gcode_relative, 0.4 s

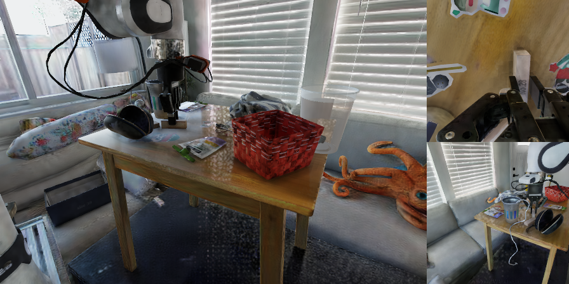R 449 125 28, -3 -1 -100, -77 -64 2, 21. Camera 102 -429 226, 62 68 -39, 73 -68 -2

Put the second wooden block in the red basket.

G91 G1 X0.0 Y0.1 Z-0.3 A0.1 B0.2 C0.0 S0.1
